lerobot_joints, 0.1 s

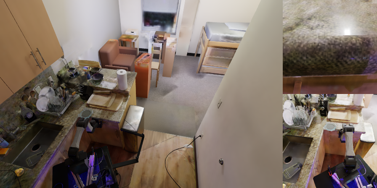R joints -29 164 78 59 7 3, 472 -285 -109, 72 -54 -44, -60 -80 1, 73. Camera -786 -352 1499, 67 -29 -68, -40 -92 0
{"j1.pos": -29.1, "j2.pos": 164.1, "j3.pos": 78.4, "j4.pos": 59.4, "j5.pos": 7.1, "j6.pos": 2.7, "grip.pos": 99}

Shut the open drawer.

{"j1.pos": -29.6, "j2.pos": 164.8, "j3.pos": 81.7, "j4.pos": 57.4, "j5.pos": 5.9, "j6.pos": 2.5, "grip.pos": 99}
